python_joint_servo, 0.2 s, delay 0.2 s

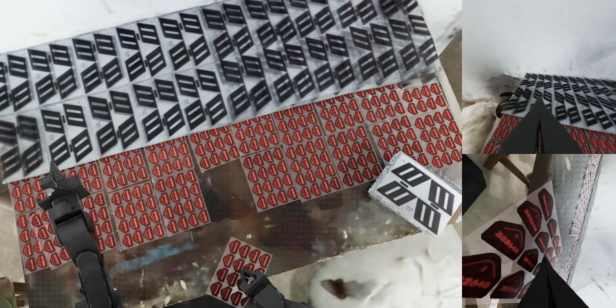R joints -5 27 60 -117 56 42 26, 248 5 11, 55 55 -63, 45 45 77, 0. L joints 8 -15 22 113 5 11 -46, 436 462 262, 85 49 -17, 50 -87 0, 0. Camera 178 34 1373, 28 2 -96, 8 -100 0
right.servo_j([-0.091, 0.478, 1.044, -2.043, 0.971, 0.728, 0.454])
right.gripper.move(0.000)
left.servo_j([0.145, -0.267, 0.377, 1.975, 0.096, 0.194, -0.807])
left.gripper.move(0.000)

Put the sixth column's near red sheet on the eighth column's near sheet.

right.servo_j([-0.087, 0.476, 1.049, -2.055, 0.982, 0.724, 0.461])
